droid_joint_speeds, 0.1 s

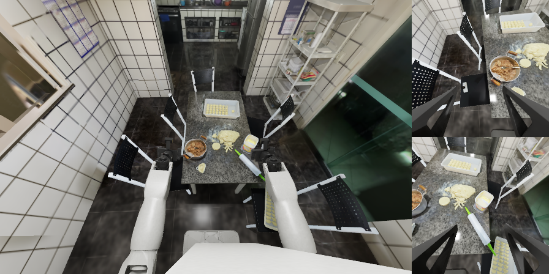R joints 7 -8 -1 98 1 -40 1, 590 -285 329, 79 -7 -61, 1 -99 13, 89. L joints -6 7 0 -97 0 40 1, 596 281 318, 78 5 -62, -2 -99 -11, 89. Torso joints -30. Base. Camera 159 61 1050, 59 0 -80, 0 -100 1

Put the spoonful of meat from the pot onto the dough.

[0.00, 0.00, 0.00, 0.00, 0.00, 0.00, 0.00, 0.01, 0.00, 0.00, 0.00, 0.00, 0.00, 0.00, 0.00, 0.01, 0.000, 0.042, 0.021, 0.00]
